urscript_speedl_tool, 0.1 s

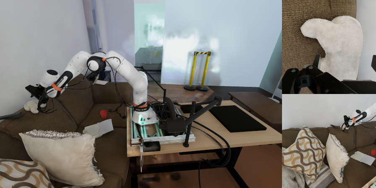R -879 538 1006, -66 74 9, -72 -67 19, 88. Camera 992, 0 43 90, 100 0 0

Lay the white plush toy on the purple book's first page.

speedl(in_tool([0.002, 0.001, 0.030, 0.00, 0.00, 0.00]), a=5)
rq_move(4)
